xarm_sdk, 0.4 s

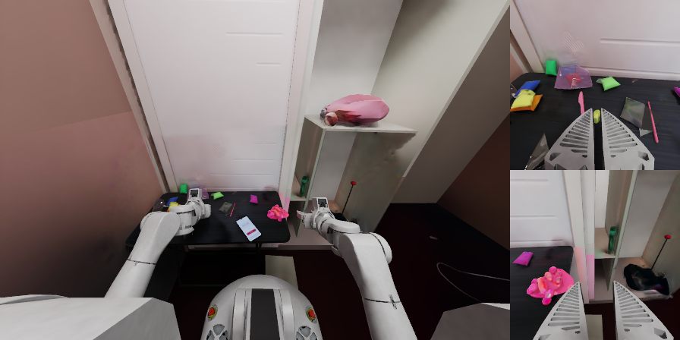R 411 -217 78, 82 0 -58, 0 -100 0, 59. L 458 302 66, 78 12 -61, 15 -99 0, 13. Base. Camera -123 28 633, 87 1 -50, 1 -100 0
right.set_servo_cartesian([410.6, -216.9, 78.0, -179.8, -54.7, -0.4])
right.set_gripper_position(420)
left.set_servo_cartesian([457.5, 301.6, 66.3, -179.5, -52.2, 8.2])
left.set_gripper_position(90)
base.move(0.0, 0.0, 0.0)

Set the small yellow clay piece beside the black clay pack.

right.set_servo_cartesian([410.8, -216.8, 78.0, -179.8, -54.7, -0.4])
right.set_gripper_position(422)
left.set_servo_cartesian([444.7, 347.5, 53.1, -180.1, -52.1, 21.0])
left.set_gripper_position(0)
base.move(-0.1, 0.0, 0.0)
